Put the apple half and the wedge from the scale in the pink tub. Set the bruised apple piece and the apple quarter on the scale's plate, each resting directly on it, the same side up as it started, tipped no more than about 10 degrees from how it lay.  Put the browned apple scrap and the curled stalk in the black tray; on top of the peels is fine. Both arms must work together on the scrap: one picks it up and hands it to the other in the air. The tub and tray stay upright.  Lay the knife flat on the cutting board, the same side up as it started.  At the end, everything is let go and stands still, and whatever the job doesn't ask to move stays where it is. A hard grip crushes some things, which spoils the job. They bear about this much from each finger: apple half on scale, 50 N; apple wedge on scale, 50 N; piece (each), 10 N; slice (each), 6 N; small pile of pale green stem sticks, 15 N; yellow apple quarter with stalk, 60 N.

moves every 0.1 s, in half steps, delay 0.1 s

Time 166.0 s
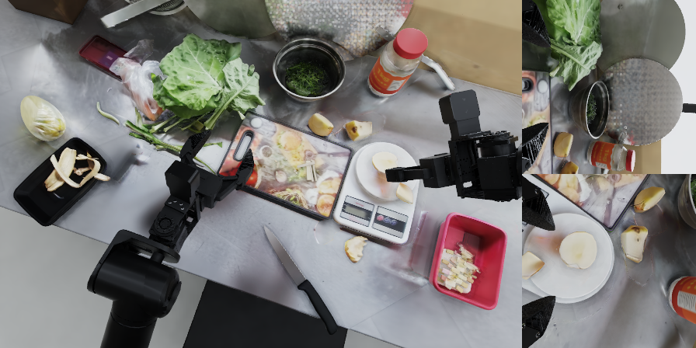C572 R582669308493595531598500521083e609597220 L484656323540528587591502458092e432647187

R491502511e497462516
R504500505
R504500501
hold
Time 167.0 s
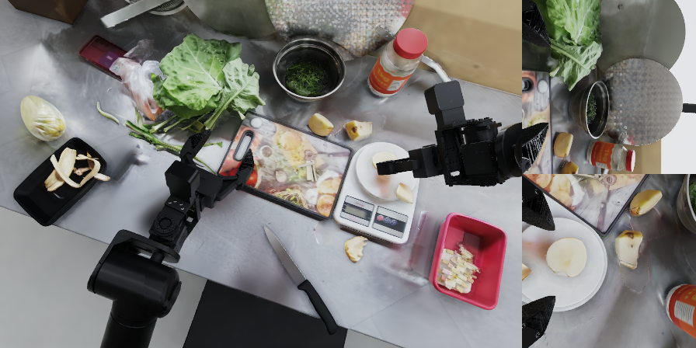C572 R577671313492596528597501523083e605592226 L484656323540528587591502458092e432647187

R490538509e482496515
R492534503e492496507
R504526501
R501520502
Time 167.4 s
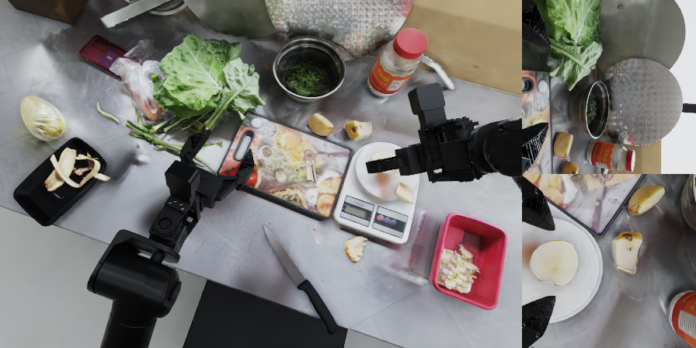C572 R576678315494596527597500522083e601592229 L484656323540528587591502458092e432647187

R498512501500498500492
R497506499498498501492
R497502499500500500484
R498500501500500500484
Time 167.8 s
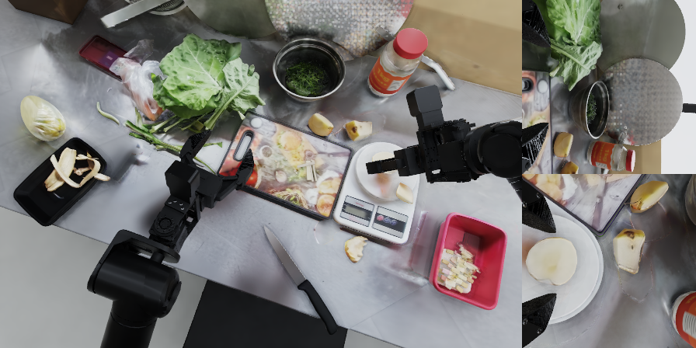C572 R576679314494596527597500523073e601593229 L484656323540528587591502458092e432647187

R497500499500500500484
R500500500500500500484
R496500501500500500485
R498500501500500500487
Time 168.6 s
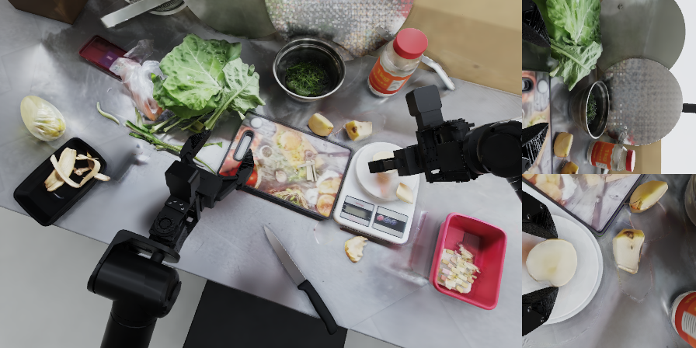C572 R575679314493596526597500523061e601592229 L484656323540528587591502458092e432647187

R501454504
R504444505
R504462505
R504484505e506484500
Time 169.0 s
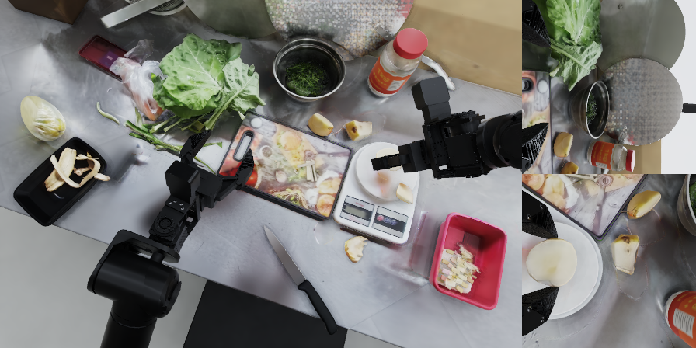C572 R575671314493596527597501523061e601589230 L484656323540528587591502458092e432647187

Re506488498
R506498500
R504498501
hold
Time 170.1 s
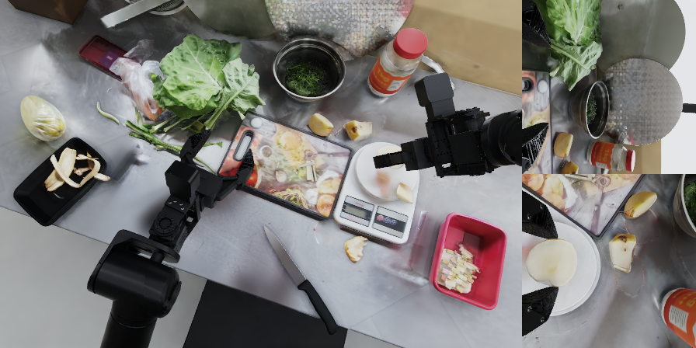C572 R576670313493596526597500524061e604587228 L484656323540528587591502458092e432647187

R537476460501490502490
R540482455501490502490
R541490453500488500490
R541494453500488500490e548476453
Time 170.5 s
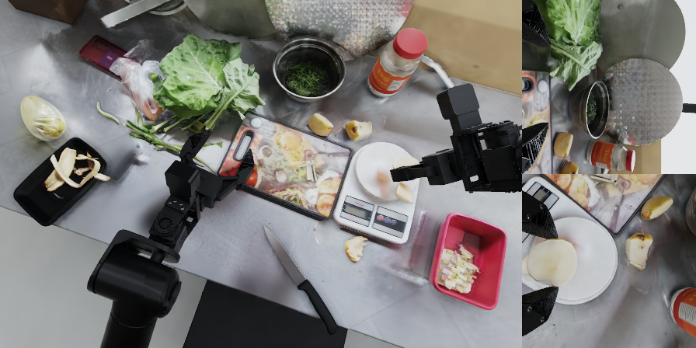C572 R584666304489596526595502531061e613585220 L484656323540528587591502458092e432647187

R541498453500486500490e544474449
R546502449500486500490
R544504449500486500490
R542504450500486500490
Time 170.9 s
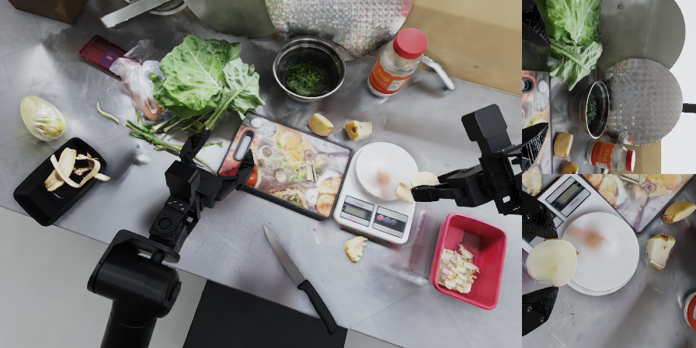C572 R593666293485596525591503542061e622581208 L484656323540528587591502458092e432647187

R541504451500486500490
R542506450500486500490
R542510450498486501490
R542512450498486501490
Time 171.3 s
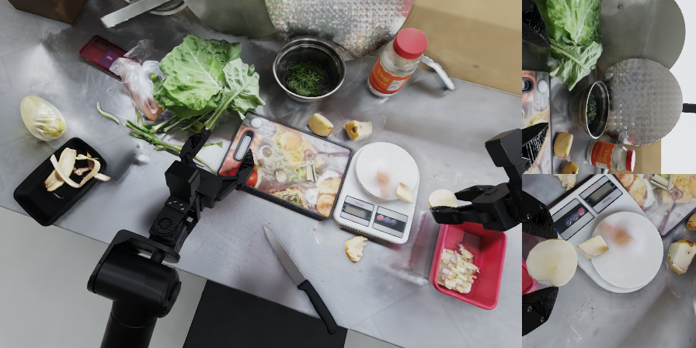C572 R601667284482596523586504550061e627580199 L484656323540528587591502458092e432647187

R541514451500486500490
R542516448500488500490
R540520449498488501490
R541520451498488501490
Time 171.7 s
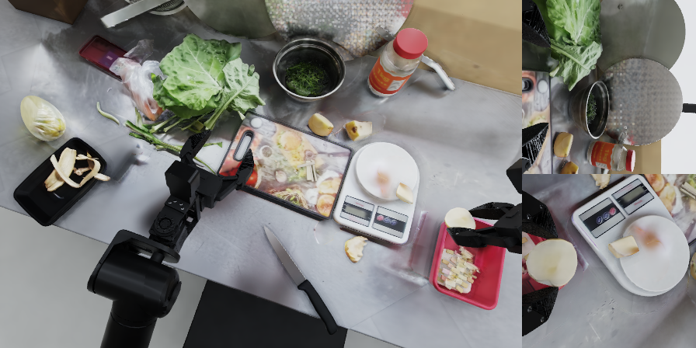C572 R609670275479596521581504559061e631579188 L484656323540528587591502458092e432647187

R539526453499488503490
R536530456498490501490
R523524469
R512524479498496501490
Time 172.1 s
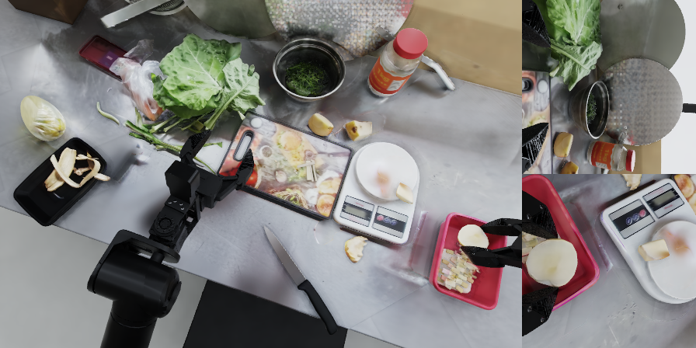C572 R616675267478596519577505564061e632579180 L484656323540528587591502458092e432647187

R510526486501494502490
R515530482
R511526484498498501490
R507518489
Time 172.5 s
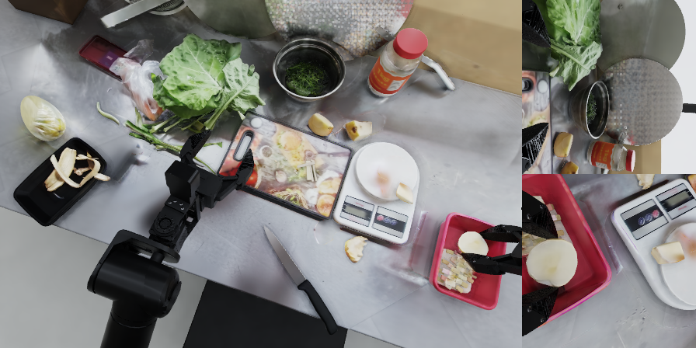C572 R617679265476595519574506567061e633580178 L484656323540528587591502458092e432647187

R506516494
R503516497
R501516497
R500516500
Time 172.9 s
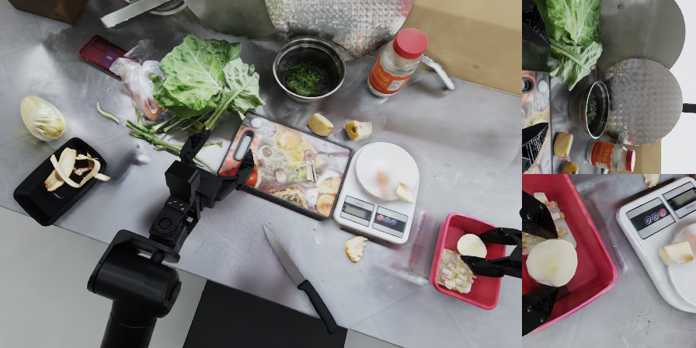C572 R618682264476595518574506567061e633581178 L484656323540528587591502458092e432647187

R500516500
R500514500
R499508498
R500504500
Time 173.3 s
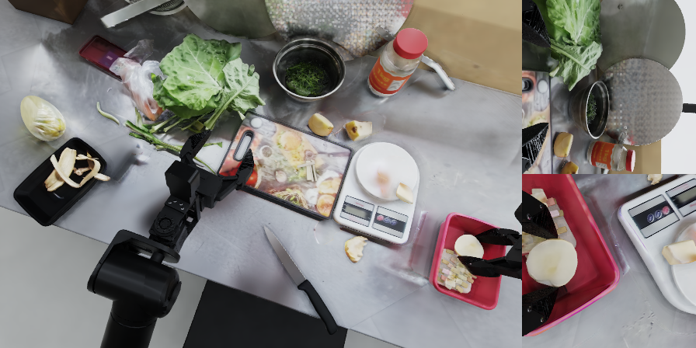C572 R618684264476595518574506567061e632582179 L484656323540528587591502458092e431647187

hold
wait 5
R500500500500498500514 L479506507493508504500
R500500500500498500510 L458512514486516509500
R501500497499500498507 L435504526487518513500e418486565
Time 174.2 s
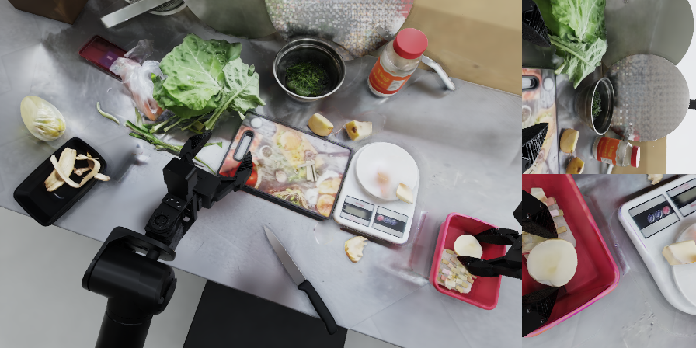C572 R618684264476595518574506567068e632582179 L481659323545534582588501452092e426646191

R500500500 L433504526485518513500e412476571
L429510528483520518500
L433508526483522518500
R501470502 L434506528485524518500
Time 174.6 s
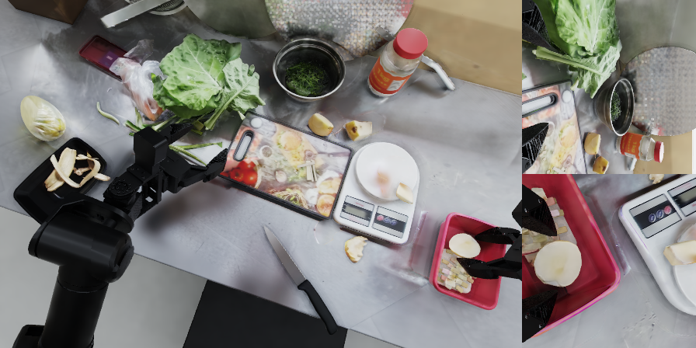C572 R618684264476595518574506567070e632581179 L469662327554549569578502438092e411641206

R501440504 L435508526484524520500
R487438525501498497500 L435510526484524522460
R471454541503496497500 L437510525485524524460
R456472544501494497492 L440514522485526524460
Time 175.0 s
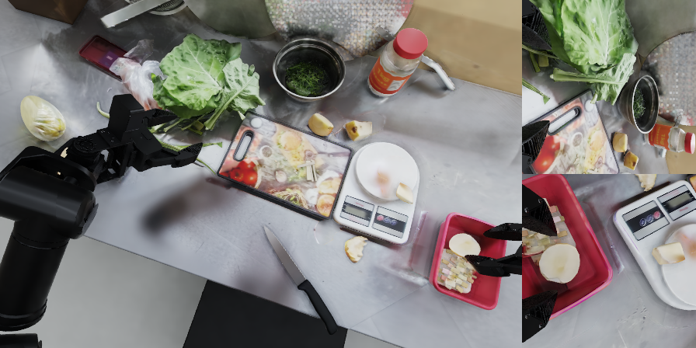C572 R615674267477596517573506568070e632579181 L457664331557564551565504424072e397628221

R461480540501496496492 L444512521485526524465
R459486541501496497491 L439514520485524526481
R461488542501496497495 L441514519488526527490
R461490542501496496500 L441516519490526527500
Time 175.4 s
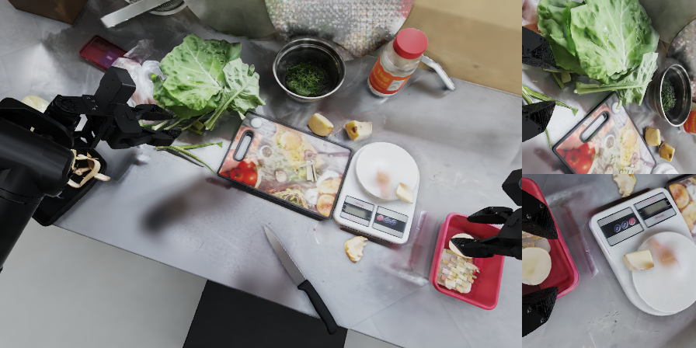C572 R607672275478596516571504570060e630579190 L446667334553578533548505412038e390613234

R461490542e485512545 L441516519490526527500
R459492541501496497500e483516544 L443516519490524528500
R458496539501496497500 L444514521493524530500
R458498539501496496500 L447512518494526527500
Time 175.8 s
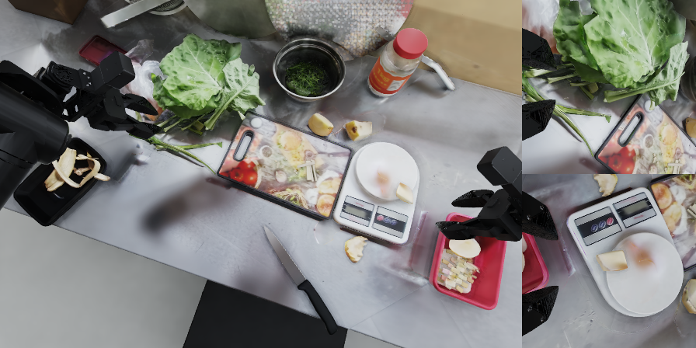C572 R598670284481597516569501572060e626580201 L433670338539591517526507404038e391603245

R461496540 L447512518494526527500
R458498539499498498500 L446514520496524527500
R460498539499498498500 L450514521498524526500
R465500533 L446514520499524528500
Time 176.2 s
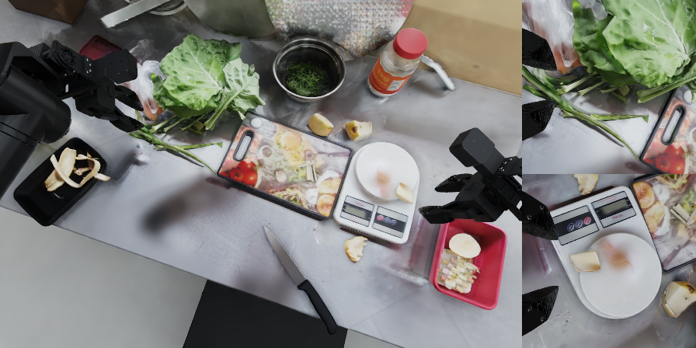C572 R591670291482597516568501574060e622581208 L423672342524597510508508401038e394602250

R470500531501498497500 L446514520501524527500
R484502516 L446514520502524525500
R493500504 L443514519502524525500
L443514519502522527500
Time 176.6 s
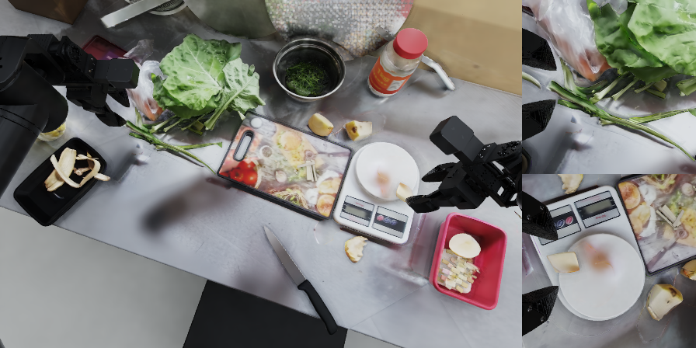C572 R587670295483597516567500574060e619581213 L411675346506599508488509401038e397602254

L445514518504520524500
L470508512504512511500
L472506509503510509500
L468506511504512513500
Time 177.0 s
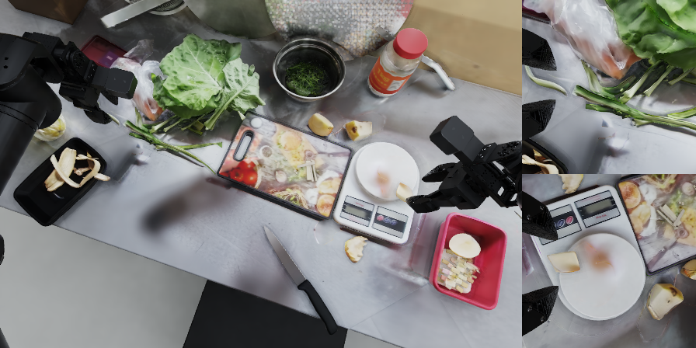C572 R587670295483597516567499574060e619581213 L403677349495599511475509404038e399601256

L467506509504510511500
L475504508503508508500
L477504508503506508500
L483504506502504506500
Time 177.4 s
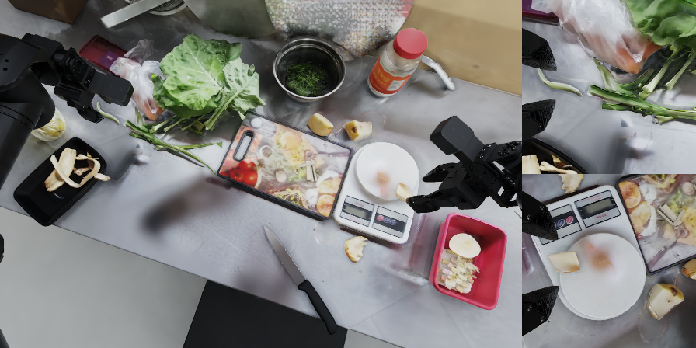C572 R587670295483597516567499574060e619581213 L397679350489598514469510405038e399601257

L487504504501504504500
L487502506501504504500
L489502506
L491502505501504504500
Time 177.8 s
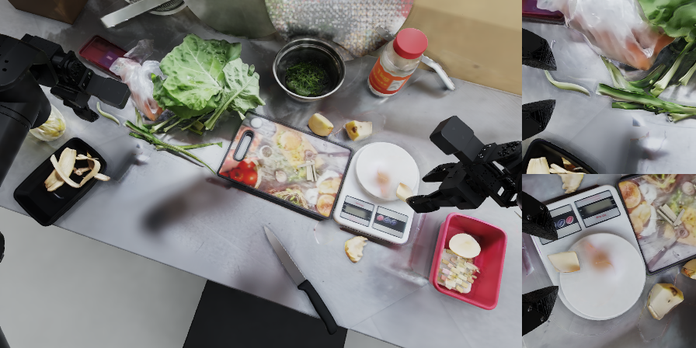C572 R587670295483597516567499574060e619581213 L394679351487598515466509406038e399600257

L491502505501504504500
L494502502
hold
hold
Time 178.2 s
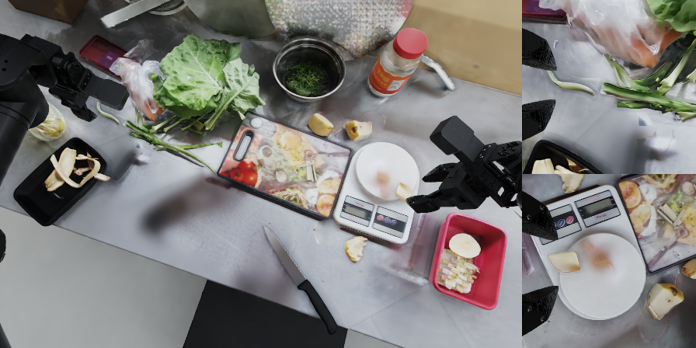C572 R587670295483597516567499574060e619582213 L393680352485598515465509407038e400601258

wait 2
R499522503500496500500 L499522503501500497500
R497542503501492502500 L499542503500500494500
R497550497 L497548499
R497544497 L496540501
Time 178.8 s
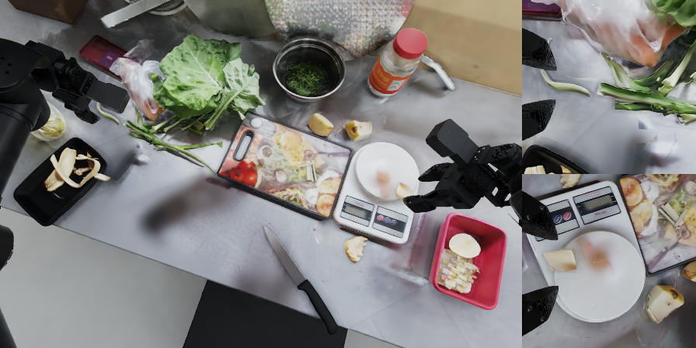C572 R586675295482597516565500576060e619584214 L393686352488598516465510407038e402602259

R494532502 L499528503
R496526499 L499522503
R498516501498500501494 L501512502499500498494
R500508500498500501494 L500504500499500498494
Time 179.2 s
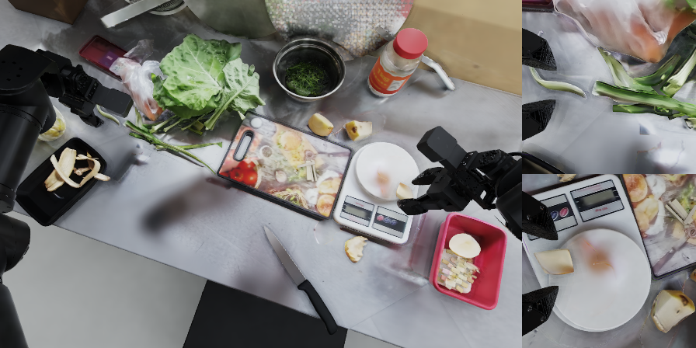C572 R586680296481597516565500576059e618586214 L393691353489598515465510407037e405604261

R500502500499500498488 L500500500502500499488
R497502499499500498488 L502500499500500500488
R496500499500498500488 L497502499500500500488
R496500499500498500488 L497500499500500500488
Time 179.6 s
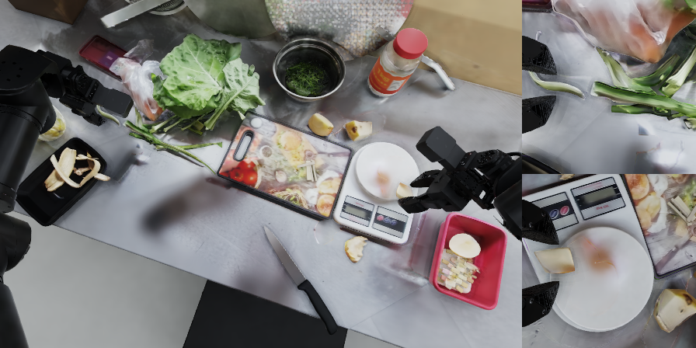C572 R586681296482597515565500576045e617586215 L392690353489598516465511407023e405604261

R500500500500500500488 L499500498500500500488
R502500499500500500488 L499500498500500500489
R500500500500500500488 L497500499500500500491
R500500500500500500488 L500500500500500500493
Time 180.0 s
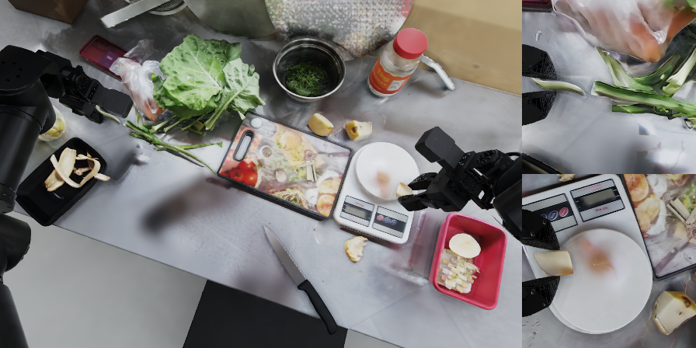C572 R586681296482597515565500576033e617586215 L393691353489598516464511407013e405604261

R500500500500500500494 L500500500500500500495
R500500500500500500494 L500500500500500500495
R500486500500500500494 L500486500500500500504
R500472500500500500504 L500472500
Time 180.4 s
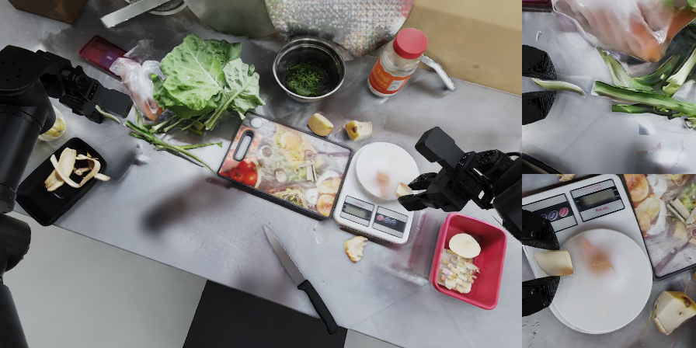C572 R586680295482597515565500576033e618586215 L393690352489598515464510407013e404603260

R501454502 L499456503
R501446502 L501450502
R499462504 L501466502
R497484505 L501488502
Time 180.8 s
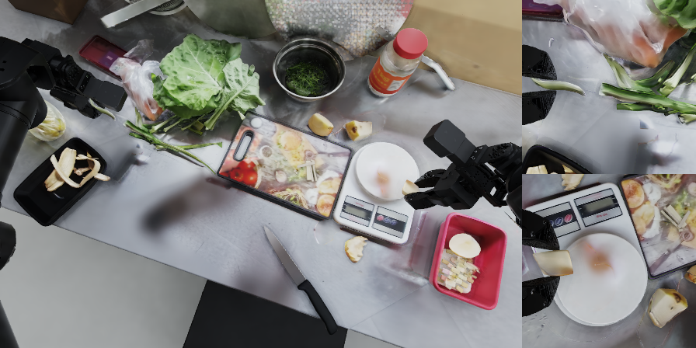C572 R586672296482597515564500576033e618583214 L392681353489598516464511407013e402601259

hold
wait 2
R508496479 L493488485
R518490460498500501500 L486474471501504502500
R528488451496500499500 L474472458503506503500
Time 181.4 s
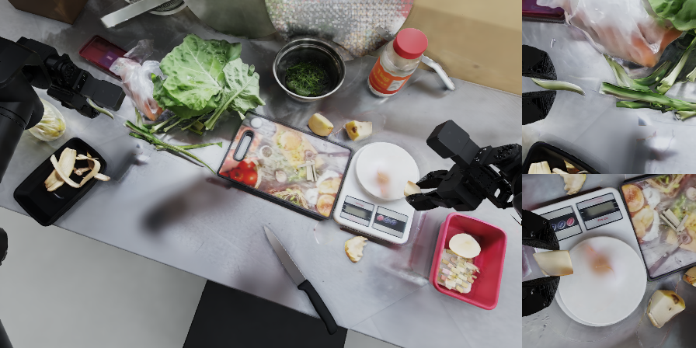C572 R588671292482597515565501576033e621581211 L391679350489598516464511408013e397599255

R525488448496500499500 L471478451503506503500
R526492445496500499500 L469486445501506504500
R526492445494500500500 L470488447501506504500
R526494445494500500500 L469490445501506504500
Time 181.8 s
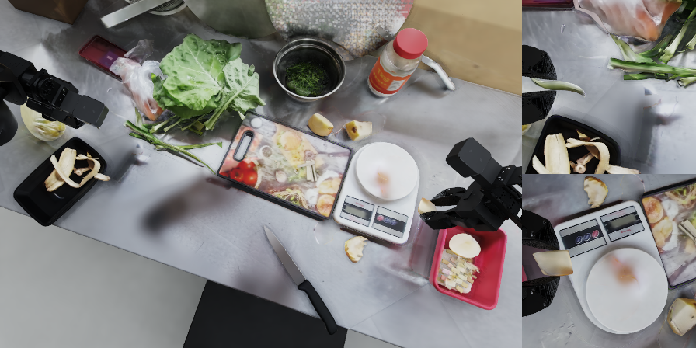C572 R593669280482598510565504576033e625579203 L386676340489598519460513409012e387590245

R527494447496500499500 L469492445501506504500
R528496444494500500500 L466494442501508504500
R528498444494500500500 L467498439499508504500
R529500446496500499500 L465500438500506506500
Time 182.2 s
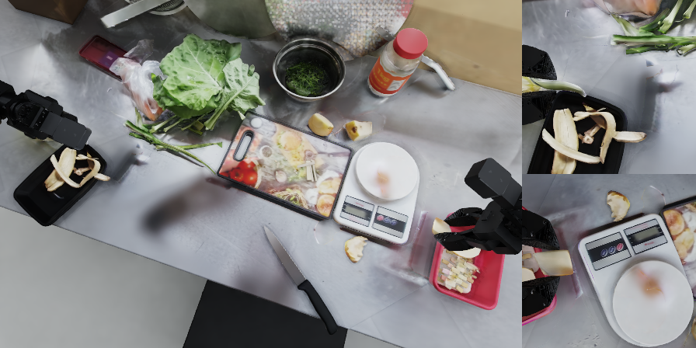C572 R599668268481598506565508576033e629577193 L380673328489597522455515412012e381574237

R526502445494500500500 L467502439501506504500
R526508445 L467502437499506504500
R527512447496498501500e511510452 L467502437499506504500
R525520448494498500500 L469504439501506502500
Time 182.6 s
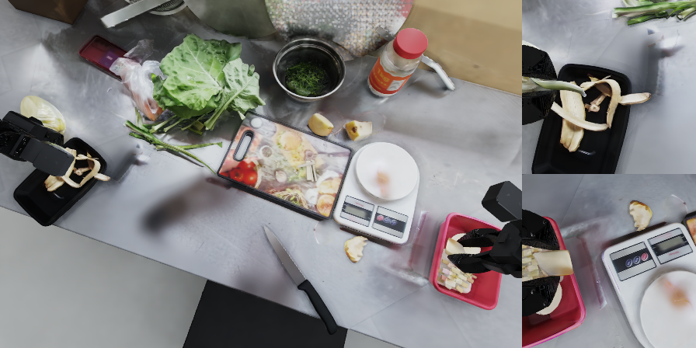C572 R604669258481598503564510576033e631577185 L375673319488596524452516414012e380562232

R520528451494500500500 L467506439499506503500
R513540462 L467508439499506503500
R513552468494500502500 L470510440501506502500
R506548481 L469514439501506504500
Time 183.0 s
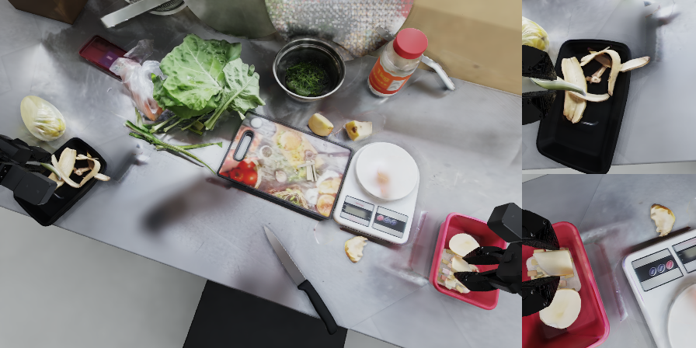C572 R607676251481598500564513576033e632579180 L370674308489596526448517416012e381553228

R505540490 L472516440501506502500
R499522498 L472520442501504502500
R499508496 L472522448501504502500
L484518463
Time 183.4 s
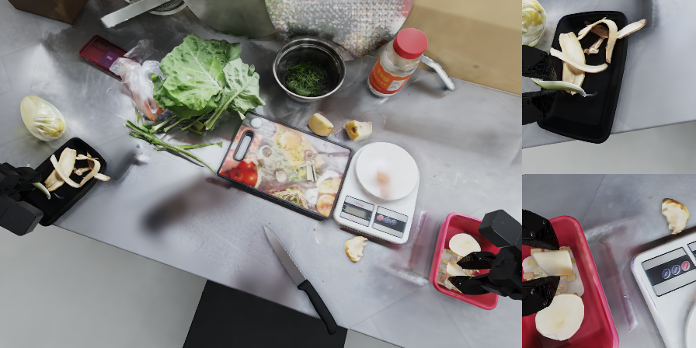C572 R607681250481598499564514576033e632581180 L365678298489595529444518419012e381549226

L487520475
L492524484501502502500
L494528483
L497524486
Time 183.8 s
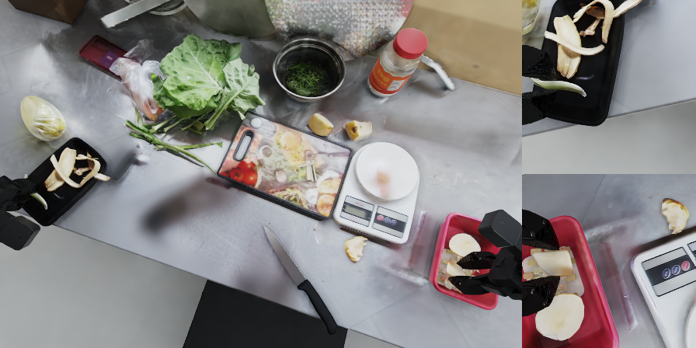C572 R607681250481598499564514576033e632581180 L362682294488595529443517419012e381550226

L497516491500502500500
L498512494
L499514496
L499516498
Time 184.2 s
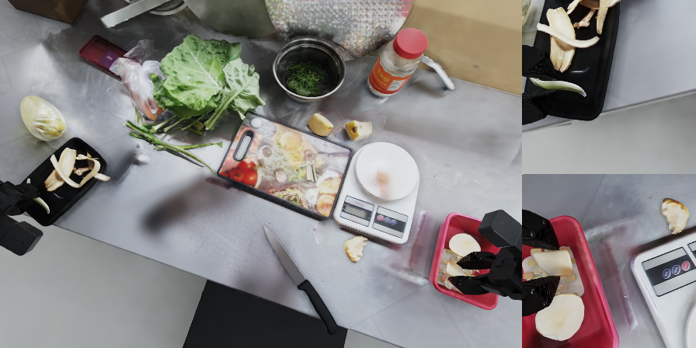C572 R607681250481598499564514576033e632581180 L362684293488595529443517420012e381551227

L499514498
L499514498
L499510498
L499506498
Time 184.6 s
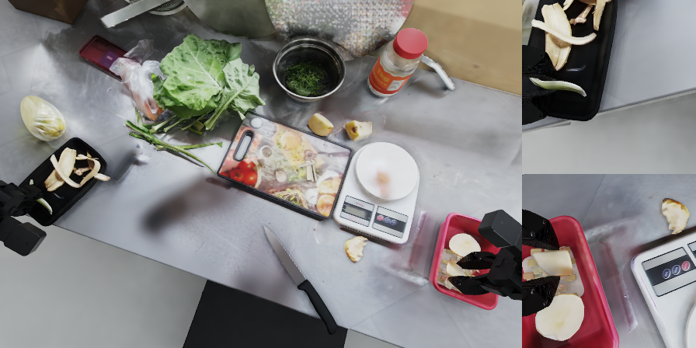C572 R607681250481598499564514576033e632581180 L362687293488595529443517420012e380553227

hold
hold
hold
R500500500500500500514 L502502499500500500514
R500500500500500500510 L500502500500500500513
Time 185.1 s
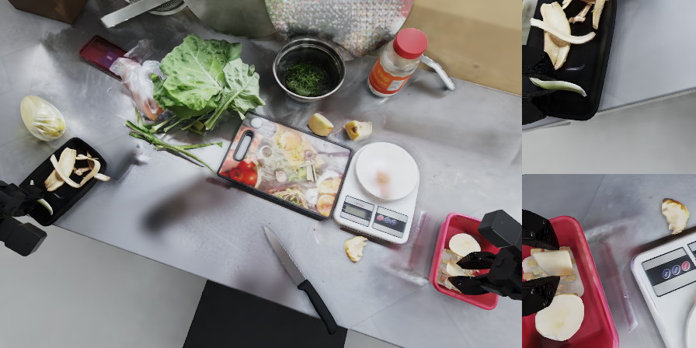C572 R607681250481598499564514576035e632581180 L362687293488595529443517420014e380553227

R500500500500500500507 L502500499499500498510
hold
hold
hold
